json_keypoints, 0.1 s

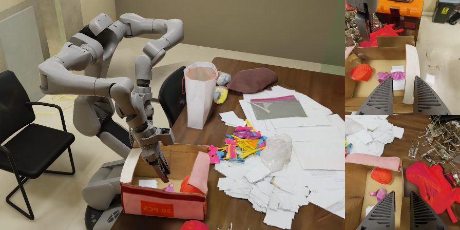R 505 -455 244, 35 9 -93, 25 -97 0, 39. L 332 -320 259, 12 -50 -86, -97 -25 1, 56. Camera 902 -1456 1265, -29 77 -56, 94 35 0
{"right": {"points": [462.2, -465.3, 356.2, 497.2, -425.9, 244.4, 512.1, -483.2, 244.6]}, "left": {"points": [317.1, -260.0, 361.9, 294.8, -329.1, 259.1, 368.5, -310.4, 258.6]}}

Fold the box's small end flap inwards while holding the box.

{"right": {"points": [463.5, -464.3, 359.1, 499.0, -424.6, 247.5, 514.0, -482.5, 247.7]}, "left": {"points": [317.0, -260.1, 361.9, 294.5, -329.2, 259.0, 368.6, -310.4, 258.6]}}
